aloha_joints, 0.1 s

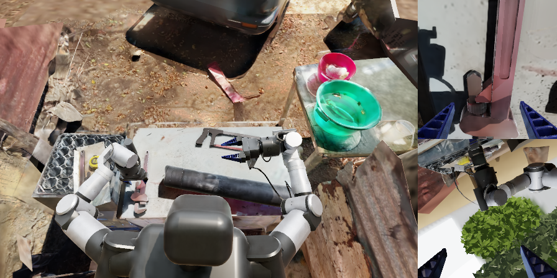R joints -49 -50 19 -64 -137 88 31, 413 -100 319, -11 98 -18, -90 -2 43, 79. L joints -38 62 -32 -91 71 95 54, 332 329 56, -11 -1 -99, 11 -99 -1, 71. Camera 23 -49 1208, 45 1 -89, 3 -100 0
[-0.671, 1.074, -0.562, -1.596, 1.236, 1.657, 0.949, 0.69, -0.857, -0.866, 0.336, -1.120, -2.396, 1.539, 0.546, 0.76]

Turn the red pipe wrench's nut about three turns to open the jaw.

[-0.737, 1.137, -0.502, -1.657, 1.324, 1.765, 0.917, 0.69, -0.857, -0.866, 0.336, -1.120, -2.396, 1.539, 0.546, 0.76]
